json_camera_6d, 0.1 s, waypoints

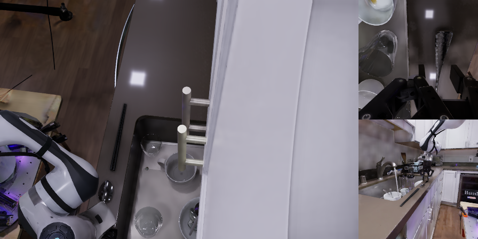R -224 305 1097, 4 21 98, -99 -11 6, 40. Camera 1135, 0 -48 -87
{"arm": {"position": [-0.224, 0.305, 1.097], "rotation": [-0.119, 0.972, -0.203, -0.992, -0.108, 0.062], "gripper": 0.040}}

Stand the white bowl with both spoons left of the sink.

{"arm": {"position": [-0.156, 0.246, 1.080], "rotation": [-0.491, 0.842, -0.225, -0.865, -0.439, 0.243], "gripper": 0.039}}
